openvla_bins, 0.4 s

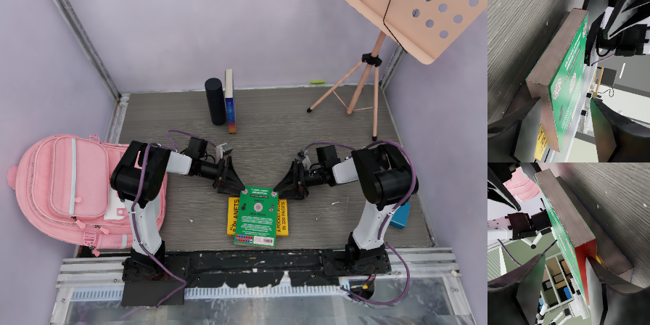R 121 98 994, -91 19 37, 40 61 68, 42. L -14 87 1000, 94 27 19, 30 -45 -84, 45. Camera 964, -4 -51 -86

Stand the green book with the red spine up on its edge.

125 96 112 174 118 122 127 123 98 113 173 142 120 130
